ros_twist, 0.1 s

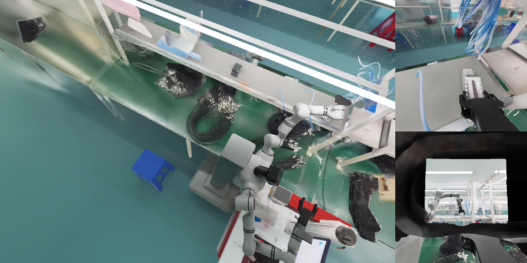R 320 -37 527, 0 100 10, 100 0 0, 65. L 282 654 499, 20 56 -80, 95 -31 1, 60. Camera -230 -412 1696, -20 35 -92, 87 50 0

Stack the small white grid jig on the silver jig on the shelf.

right_twist: {linear: {x: 0.000, y: 0.000, z: 0.000}, angular: {x: 0.00, y: 0.00, z: 0.00}}
right_gripper: {position: 0.066}
left_twist: {linear: {x: 0.006, y: 0.027, z: -0.009}, angular: {x: 0.06, y: -0.02, z: -0.02}}
left_gripper: {position: 0.019}
